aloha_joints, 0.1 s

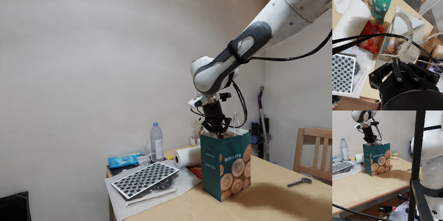R joints -10 23 5 -99 -19 115 -102, 623 -124 254, -12 -26 -96, -95 -26 19, 9. Camera 192 468 484, 81 -58 -14, -59 -81 -5
[-0.169, 0.393, 0.079, -1.727, -0.327, 2.016, -1.784, 0.10]

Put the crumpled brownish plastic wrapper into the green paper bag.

[-0.180, 0.396, 0.081, -1.757, -0.284, 2.086, -1.745, 0.00]
